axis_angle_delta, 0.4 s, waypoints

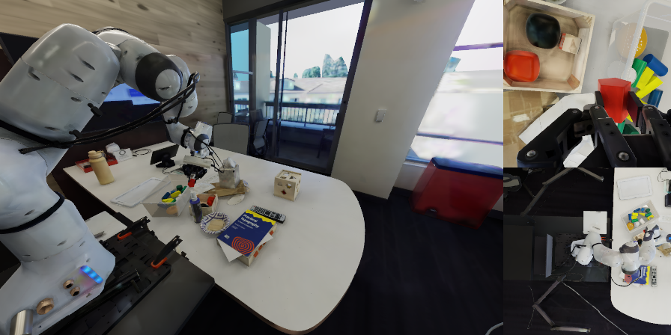R 533 171 176, -22 25 -94, -59 73 33, 31. Camera -6 -540 655, 78 45 -44, 49 -87 -1

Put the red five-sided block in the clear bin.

position: -14.2 12.0 -2.7; rotation: 0.02 0.03 1.00 24.0; gripper: 1.9
